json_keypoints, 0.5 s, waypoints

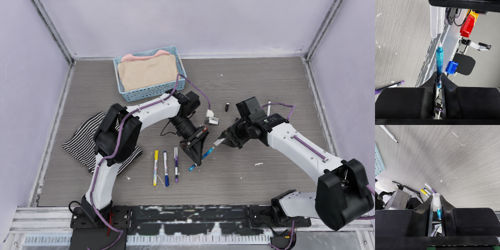R 251 -123 118, 38 31 -87, -67 -56 -49, 14. L 169 -34 114, -62 -59 -51, -36 -36 86, 8. Camera -159 -9 949, 49 1 -87, 0 -100 -2
{"right": {"points": [206.2, -160.7, 222.8, 262.6, -113.9, 126.2, 240.0, -133.0, 109.7]}, "left": {"points": [244.1, 37.5, 175.1, 164.1, -38.9, 126.5, 174.2, -28.7, 102.1]}}

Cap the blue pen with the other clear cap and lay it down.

{"right": {"points": [200.0, -153.3, 222.5, 250.0, -107.5, 123.0, 237.2, -119.3, 113.2]}, "left": {"points": [245.0, 38.2, 174.6, 166.6, -36.9, 122.5, 173.7, -29.7, 105.2]}}
